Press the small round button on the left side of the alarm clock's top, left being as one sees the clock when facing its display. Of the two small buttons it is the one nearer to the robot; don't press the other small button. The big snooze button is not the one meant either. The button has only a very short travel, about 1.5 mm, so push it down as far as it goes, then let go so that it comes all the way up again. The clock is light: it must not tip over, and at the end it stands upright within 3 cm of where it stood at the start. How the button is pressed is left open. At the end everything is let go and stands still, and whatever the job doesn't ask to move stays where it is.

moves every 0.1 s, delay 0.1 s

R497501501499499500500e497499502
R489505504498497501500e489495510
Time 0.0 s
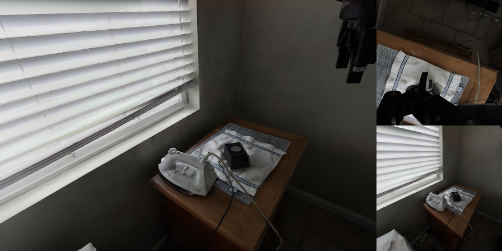C529 R587533355511599505464509407088e677432291

R476511509496493503500e477491520
R460519516493488505500e461486534
R447528524491485506500e444484548
R437539533490483506500e427486560
R431552541490482506500e414491569
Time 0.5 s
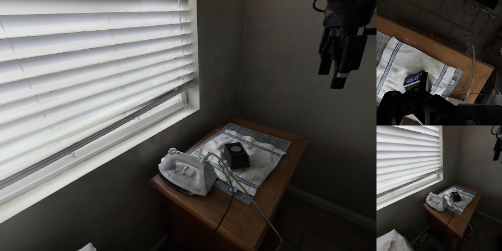C529 R578538358505600503475504403088e669430298

R430564548491481506500e404500574
R434576554493481505500e398512575
R441585558496482504500e398524572
R449590559499482503500e401535567
R458591558501483502500e409543559
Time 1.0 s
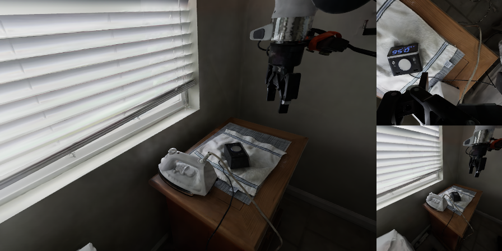C529 R557561372498600495498495400088e640431319

R468586554503484501500e420547550
R476576549504486500500e433546540
R483561540505489500500e448541530
R486541530504492500500e464530519
R489522520503495501500e479519510
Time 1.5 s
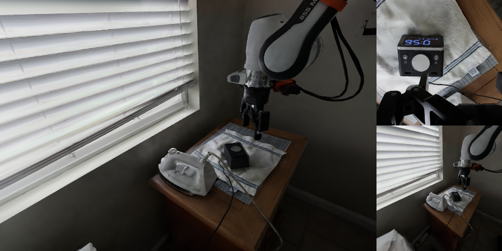C529 R549590388499600498515498401088e615444334

R490507513501497501500
R492499509
R494496507
R496497505
R497498504
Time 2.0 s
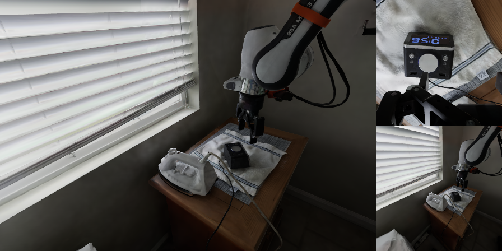C529 R547594391499600500518500402088e610448336

R497499503
R498499502
hold
hold
hold
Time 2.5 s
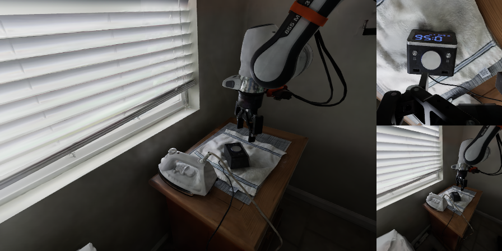C529 R546593392498600500518500402088e610448336

hold
hold
hold
hold
hold
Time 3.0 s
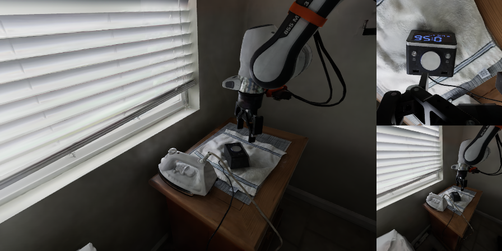C529 R546594392498600499518500402088e610448336

hold
hold
hold
hold
hold
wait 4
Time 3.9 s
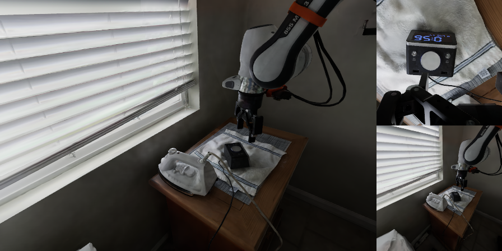C529 R546594392498600499518500402088e610448336

hold
hold
hold
hold
hold
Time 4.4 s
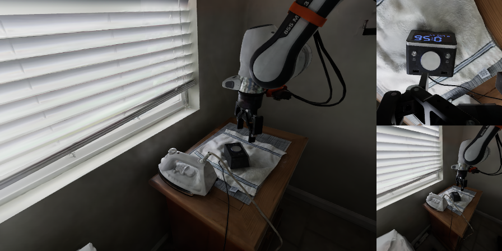C529 R546594392498600499518500402088e610448336

hold
hold
hold
hold
hold
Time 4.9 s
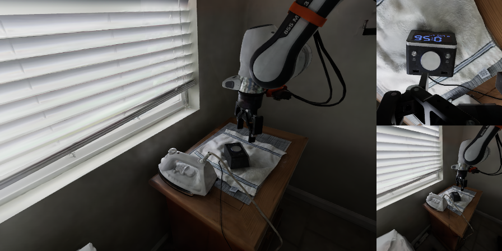C529 R546594392498600499518500402088e610448336

hold
hold
hold
hold
hold
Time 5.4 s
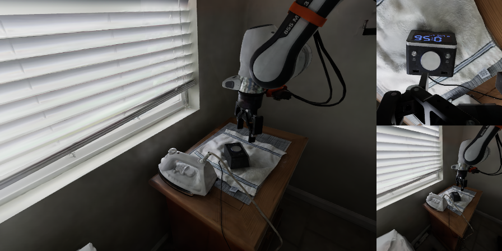C529 R546594392498600499518500402088e610448336

R499509502500500501460
R497518504500501501460
R495526505500501500460
R493533508501501501460
R491528508501500501460
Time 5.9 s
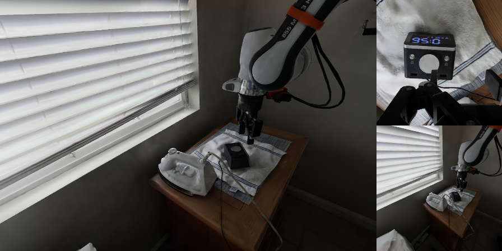C529 R547597391499600498517499401061e609450337

R491528508502500502460
R490526507501500502460
R490524506501500502464
R491519506501500502474
R491517506501500503484
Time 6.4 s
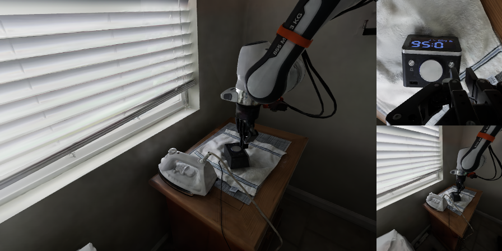C529 R546604392500600499516499401012e604455339

R492516505501500503494
R493516504501500503500
R493516504
R493513504
R493513504
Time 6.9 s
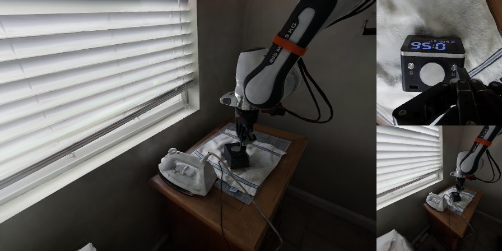C529 R546608393500600499516499401000e602457340

R493513504
R493511504
R494510504
R494508504
R494506503
